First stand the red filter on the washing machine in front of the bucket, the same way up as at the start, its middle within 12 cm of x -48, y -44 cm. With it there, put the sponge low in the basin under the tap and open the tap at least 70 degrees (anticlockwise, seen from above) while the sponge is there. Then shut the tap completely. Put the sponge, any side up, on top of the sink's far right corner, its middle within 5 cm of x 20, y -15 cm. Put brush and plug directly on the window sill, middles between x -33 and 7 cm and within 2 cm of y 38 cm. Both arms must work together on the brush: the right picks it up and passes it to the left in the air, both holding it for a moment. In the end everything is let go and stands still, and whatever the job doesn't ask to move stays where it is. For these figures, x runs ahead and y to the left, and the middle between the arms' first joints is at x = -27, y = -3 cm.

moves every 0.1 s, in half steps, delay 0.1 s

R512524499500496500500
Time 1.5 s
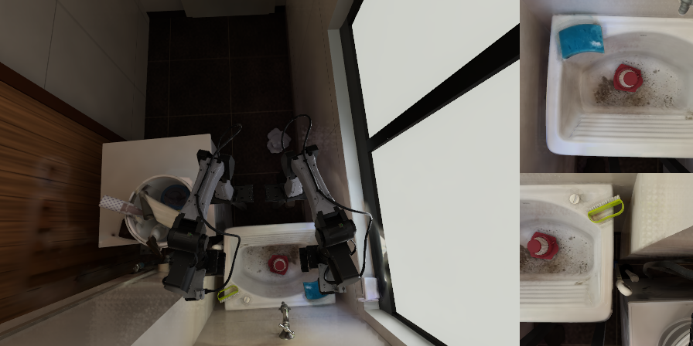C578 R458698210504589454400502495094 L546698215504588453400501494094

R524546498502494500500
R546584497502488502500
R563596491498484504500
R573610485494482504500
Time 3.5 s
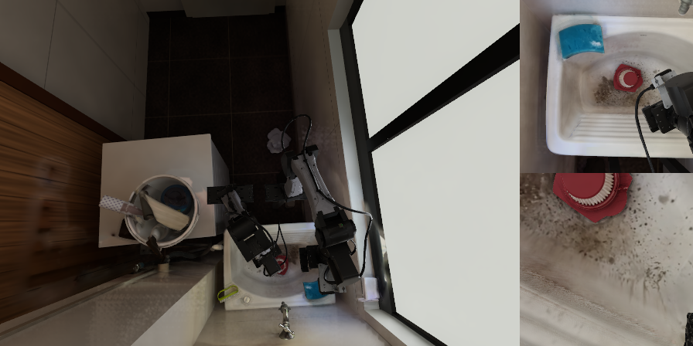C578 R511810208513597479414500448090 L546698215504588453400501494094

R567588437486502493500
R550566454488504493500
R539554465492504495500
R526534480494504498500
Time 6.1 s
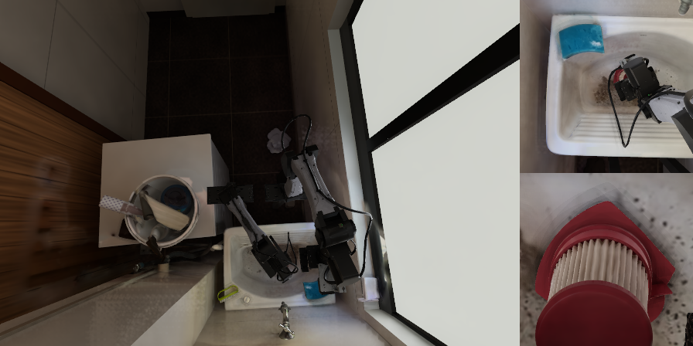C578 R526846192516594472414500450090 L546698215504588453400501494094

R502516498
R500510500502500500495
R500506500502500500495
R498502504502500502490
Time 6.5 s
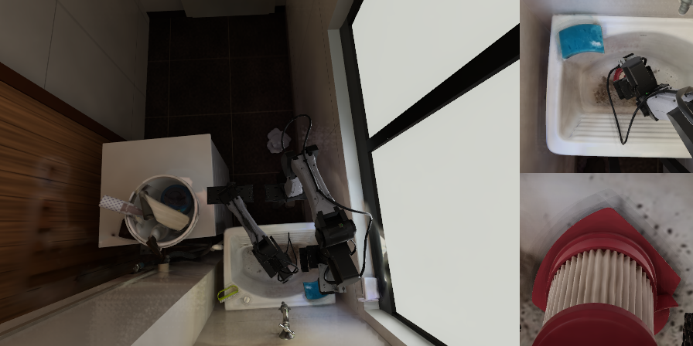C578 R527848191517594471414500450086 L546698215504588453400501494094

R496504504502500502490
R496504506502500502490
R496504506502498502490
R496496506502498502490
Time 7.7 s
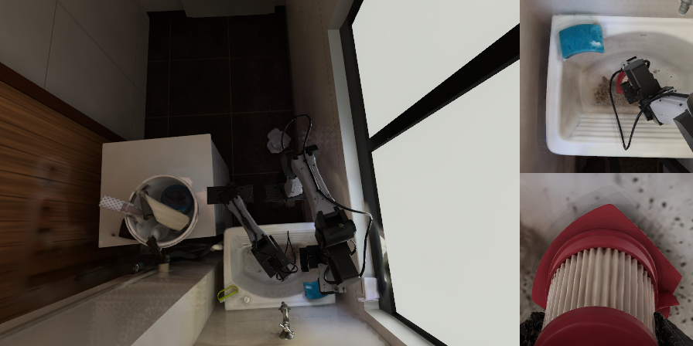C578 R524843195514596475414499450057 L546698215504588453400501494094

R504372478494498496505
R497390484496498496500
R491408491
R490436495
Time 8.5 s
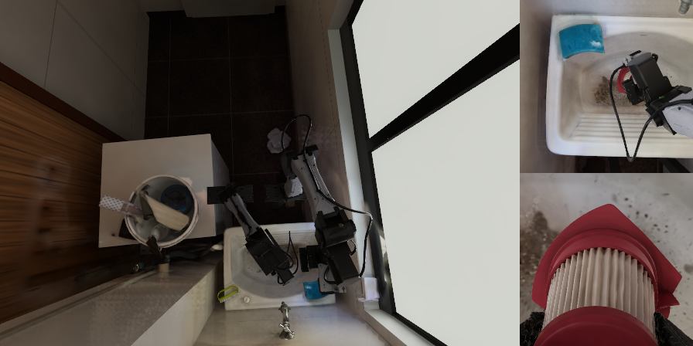C578 R525826195515595474414499449057 L546698215504588453400501494094

R499464486
R501466486
R505474486
R504488494
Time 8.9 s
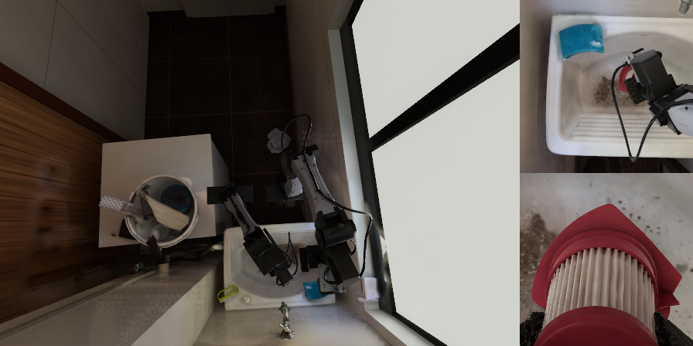C578 R524823193515595472414499449057 L546698215504588453400501494094

hold
R500504506
R500504504
R500504502
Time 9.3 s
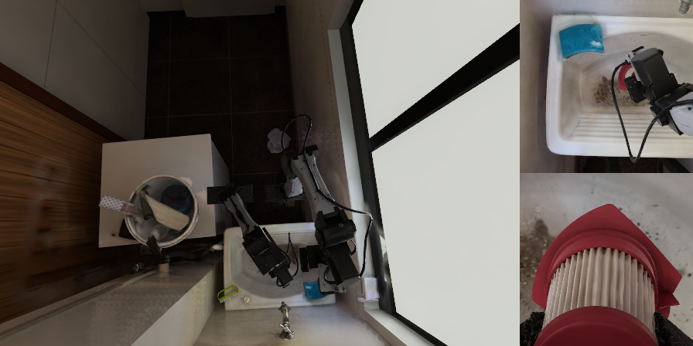C578 R524821192516595472414499449057 L546698215504588453400501494094

hold
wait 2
R491478507500504500500
R485454515500508500500
R474408524498514500500
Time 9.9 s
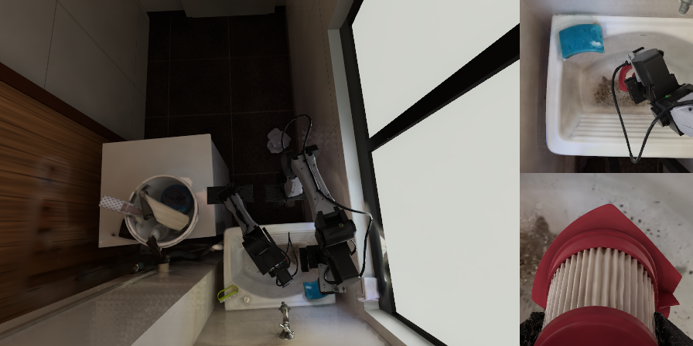C578 R523821194516595473414500449057 L546698215504588453400501494094

R470370522496518498500
R464344523494524498500
R456340529496526500500
R435350537500530504500
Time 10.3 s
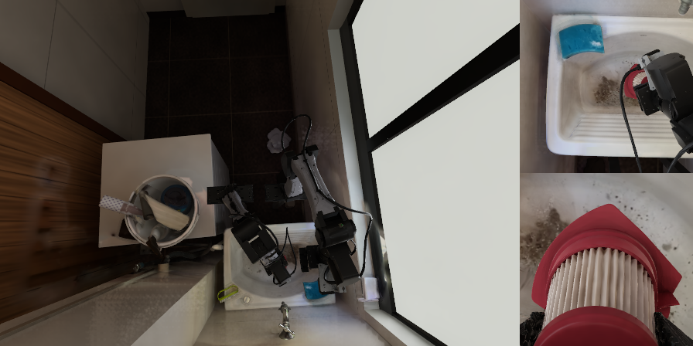C578 R520800199517594471412502453057 L546698215504588453400501494094

R416362546505534508500
R396374551507536511500
R386380554509538511500
R372390555509540511500
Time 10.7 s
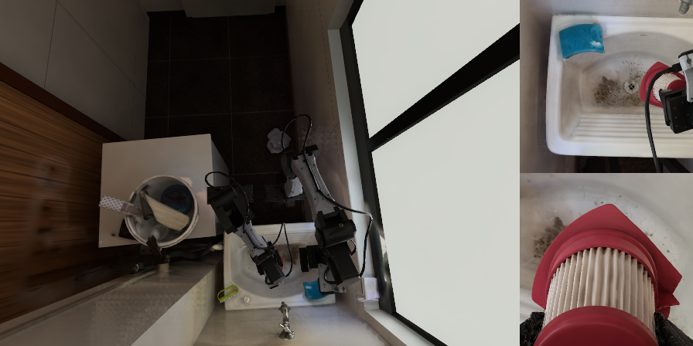C578 R510773203516593466406504466057 L546698215504588453400501494094

R366398554511540513500
R358406556513540513500
R358410554513540513500
R360402548511538511500
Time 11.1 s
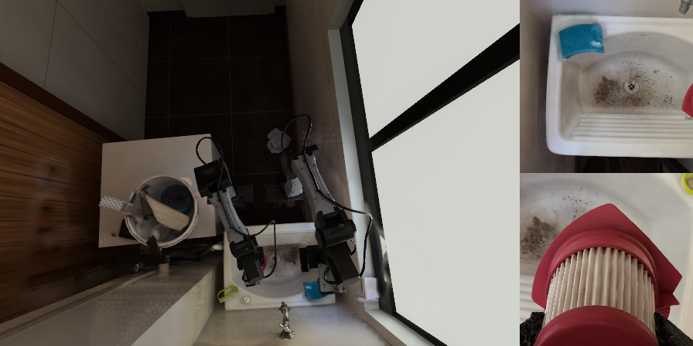C578 R490755209508593465401504486057 L546698215504588453400501494094

R367390540505536508500
R366392546506536506500
R368400556508538507500
R368416571510542505500
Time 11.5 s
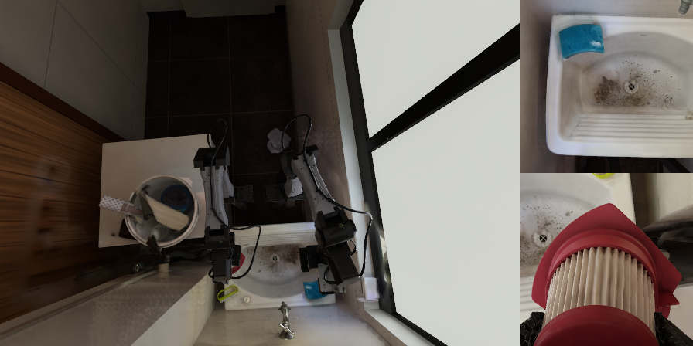C578 R466738215497593464401502512057 L546698215504588453400501494094

R374426579510544503500
R375438589508550501500
R379446593506552498500
R381458597504556498500
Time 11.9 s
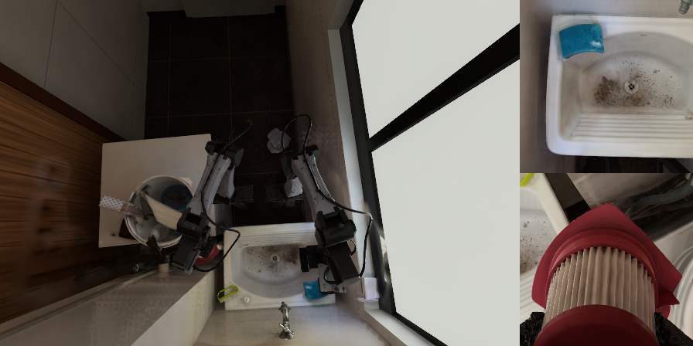C578 R442727227485594470410500544057 L546698215504588453400501494094

R382466600502558498500
R386472602500558500500
R388474602500560500500
R398480609500558500500
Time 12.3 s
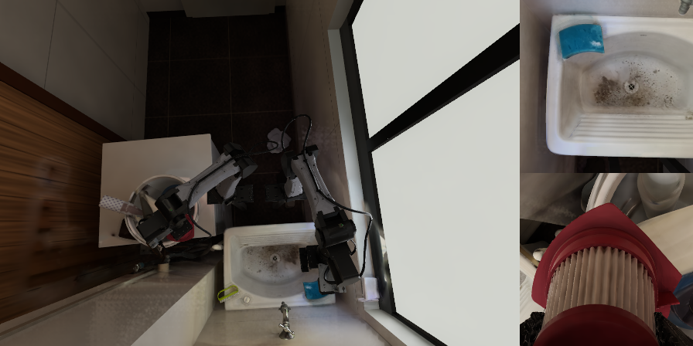C578 R421722246475595479435500576057 L546698215504588453400501494094

R403484615500556500500
R422488629500552500500 L507516492500510496500
R434488636498550502500 L511532483501522492500
R453490643498544504500 L522562468499540486500
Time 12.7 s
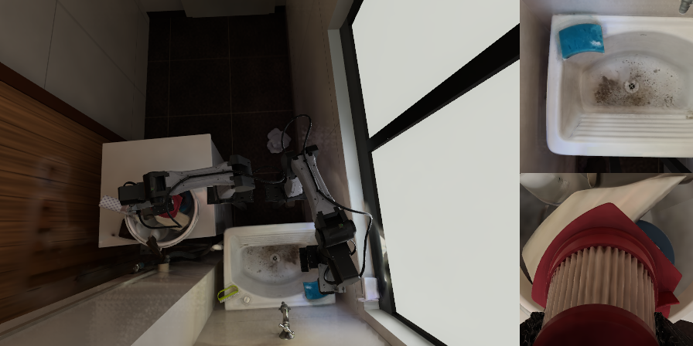C578 R406722273470595492473500596057 L547701215504589454400503497094

R463492648500538504500 L529576454495556482500
R469494650500534504500 L534588440494572477500
R469492650500530506500 L533590428490582473500
R467502652500530506500 L534594422488588473500
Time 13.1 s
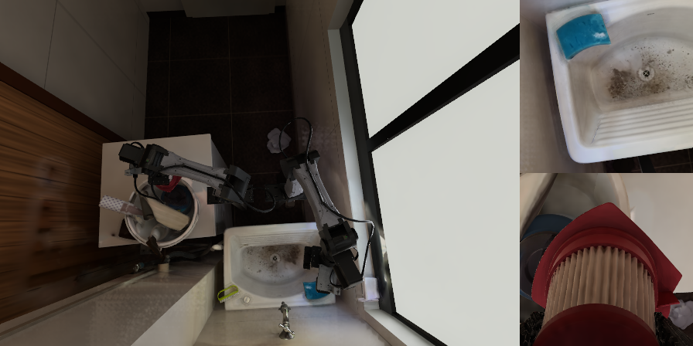C578 R405722296471596499500500600057 L552714211500591458402509518094

R462510656501530508500 L536594422488592473500
R458548641503528510500 L538592423486592473500
R457580627505526510500 L536594424486592471500
R457620587505516510500 L533598428486592473500
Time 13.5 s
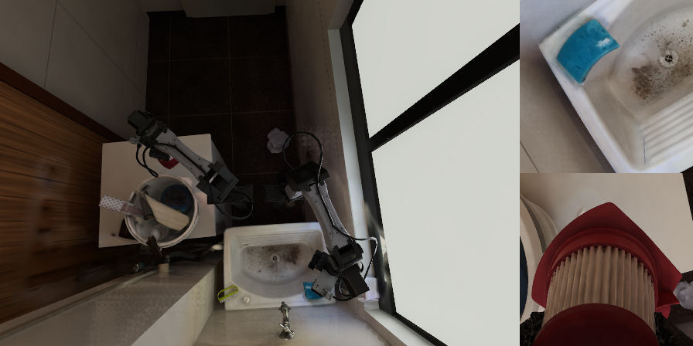C578 R404729322472596506524501597057 L559734201493591460422520560094

R460650559503510508500 L533598432488592473500
R459664537505506510500 L533612430488588475500
R455662533507506513500 L531624432490586475500
R451654535509506515500 L521634435489566481500
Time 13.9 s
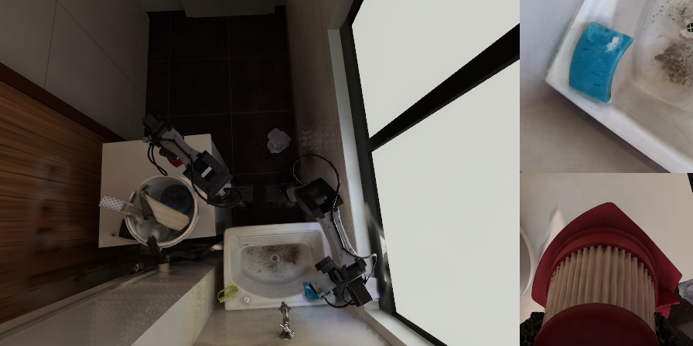C578 R404753325475597504527503596057 L564750193488592463451527583094

R447650534511508517500 L513640439489550487500
R447628532511508517500 L504622448488530493500
R452610531511508517500 L495608454490520497500
R454580529511506517500 L493582463490512501500
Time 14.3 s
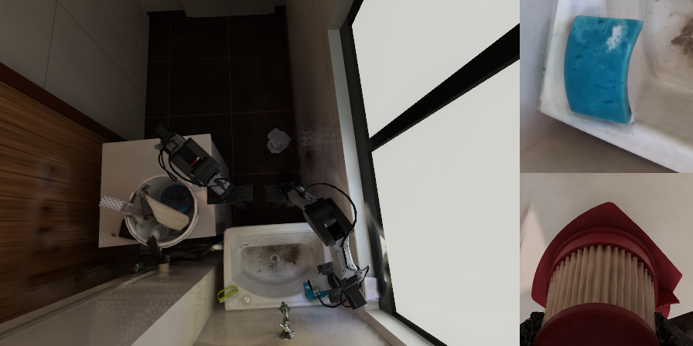C578 R403778327476597505530503595057 L568772186487593465472531591094

R458564525511504517500 L490566469492508501500
R465538517509504513500 L485542481494508504500
R471522510505502510500 L483526489498508504500
R475510506503502508500 L480516497500506506500
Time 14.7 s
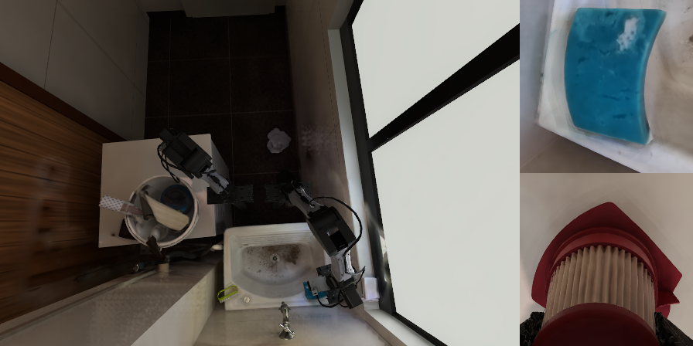C578 R400787330472595509532501595057 L569780181488592462474535590094

R482510501 L480516501502506506500
R486512497 L480516503502506506500
R490514495 L480516505501506508500
R492512493 L479516507503506508500
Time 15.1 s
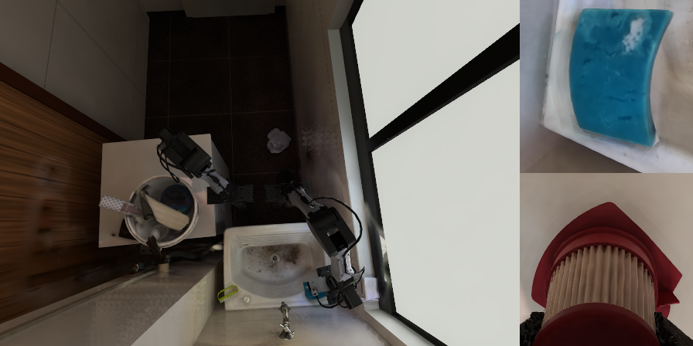C578 R399787331469595511532499595057 L569781180488591461475536590094

R494508494 L483512507502504506500
R496504496 L490506505
L494502504
hold
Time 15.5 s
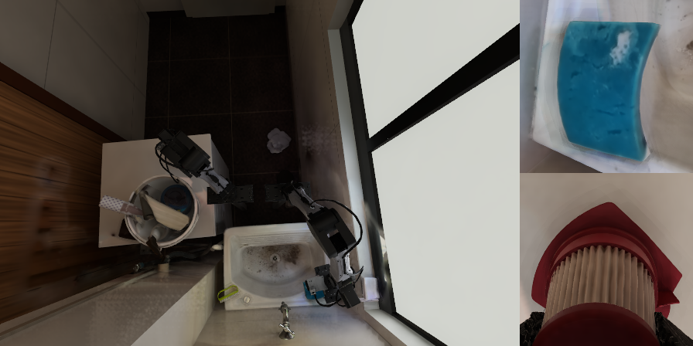C578 R398788331469594511532500595057 L567782181485591462476534591094

hold
hold
hold
R500516498 L505522488504500498500
R500532498 L508544477506498496500
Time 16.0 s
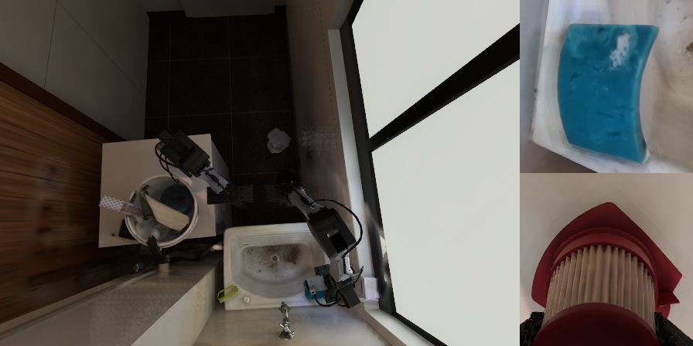C578 R398789330469594510532500595057 L566783181484591462476534591094

R500540498 L509564465508498497500
R498536500 L513566453507498492500
R494524506 L517554453503496490500
R489518509 L521544457501494490500
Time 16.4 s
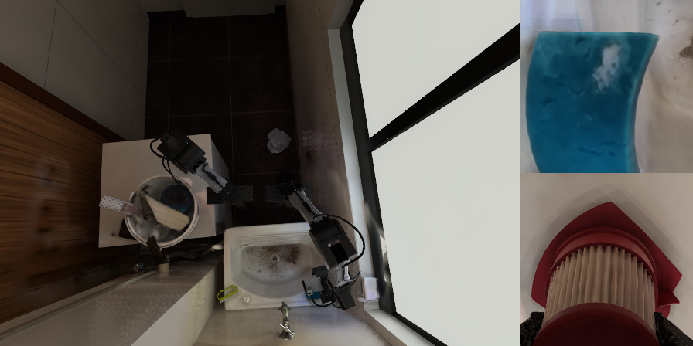C578 R399795329471595509532501595057 L565794178481593468478528593094

R489516507 L519534465501492490500
R494516506 L518530467499492490500
R498512504502500500529 L518524471499492492500
R502508502502500498529 L516520473499492492500
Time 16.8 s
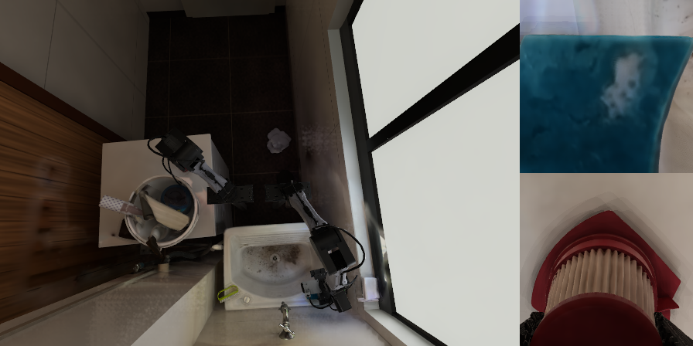C578 R397798330468594510532501595063 L564802175482593468479528594094

R504504500500500498516 L518514477499490492500
R504502500 L517512481501490492500
R506494500 L517506483500490494500
R506486500 L519502483498492494500
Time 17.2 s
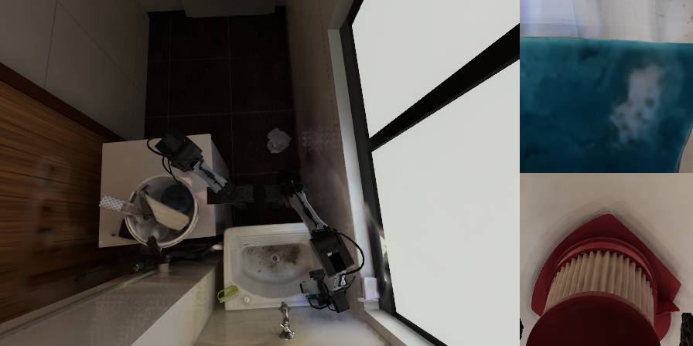C578 R397798330468594510532501595085 L564805174482593468479528594094

R506476500 L519498485498492494495
R506464500 L519498485498492494495
R506446500 L517498487500492494490
R504430504 L517500489500492494490
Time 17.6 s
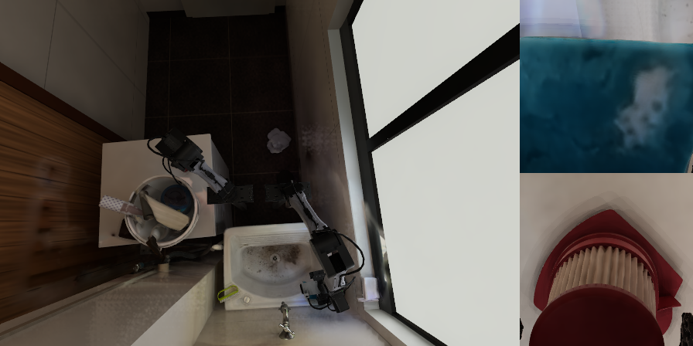C578 R398796329469594509532501595085 L564805173483593467478529593087

R506414504 L515500491500492494490
R512406505 L510502497502496496490
R514398507 L504492498500498498490
R518398505 L500482502500498498490
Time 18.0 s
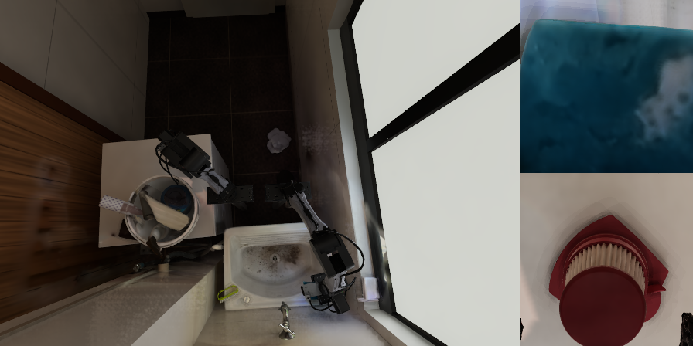C578 R398786329467594510532501595085 L566805171486593467477529593074

R522412504 L493470508502500500490
R526426502498500494500 L489454511500500500493
R524450500498500494500 L475436518500500500495
R518466501 L462420529500500500495
